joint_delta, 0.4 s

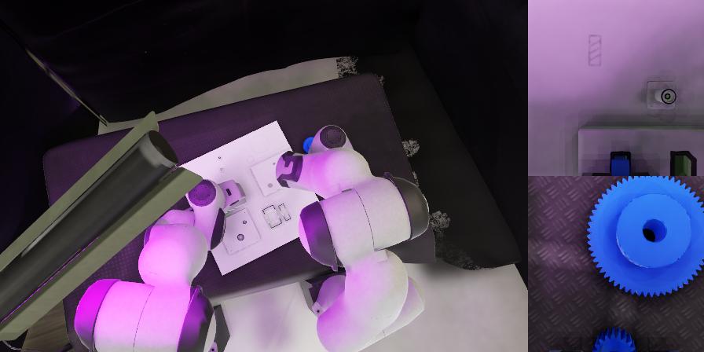R joints 8 24 -13 -146 26 168 7, 427 -329 24, 0 0 -100, 14 -99 0, 31. L joints -35 21 4 -145 -7 166 13, 391 29 39, 0 0 -100, 14 -99 0, 9. Camera 194 -61 1257, 20 -7 -98, -32 -95 0

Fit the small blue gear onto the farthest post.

R500500500500500500500501 L503509497503498506502491
